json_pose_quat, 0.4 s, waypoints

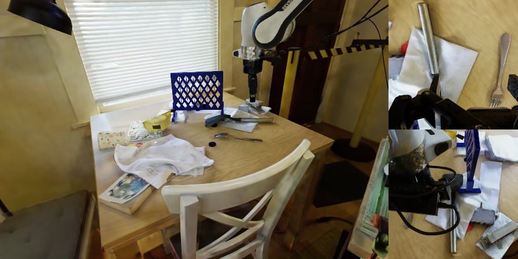R 543 -10 160, -3 -7 -100, -54 84 -5, 89. Camera 132 741 470, 64 -60 -48, -71 -70 -6
{"arm": {"position": [0.543, -0.010, 0.160], "rotation": [0.022, 0.283, -0.958, 0.031], "gripper": 0.089}}

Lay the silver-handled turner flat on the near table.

{"arm": {"position": [0.598, -0.057, 0.121], "rotation": [0.003, 0.369, -0.929, -0.001]}}
